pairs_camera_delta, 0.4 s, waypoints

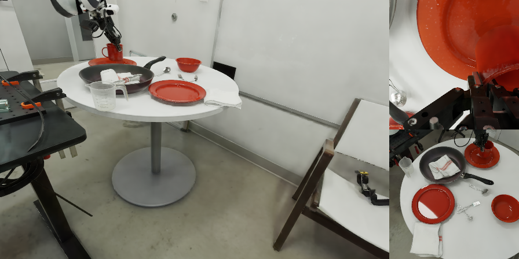R -416 -443 1062, 19 64 74, -72 -43 55, 7. Camera 340, 11 -84 -53

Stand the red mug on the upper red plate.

position x=-11 y=+16 z=-8 rotation rx=+1.3 ry=+0.9 rz=+0.3 grip=-7
